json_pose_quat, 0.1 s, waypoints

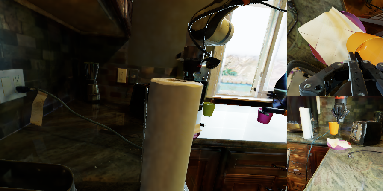R 463 22 178, -7 7 -100, -55 83 10, 4. Camera 97 552 309, 77 -59 -22, -59 -80 8
{"arm": {"position": [0.463, 0.022, 0.178], "rotation": [0.021, 0.290, -0.956, -0.045], "gripper": 0.004}}

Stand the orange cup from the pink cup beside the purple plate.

{"arm": {"position": [0.468, 0.067, 0.178], "rotation": [0.018, 0.278, -0.959, -0.054], "gripper": 0.000}}
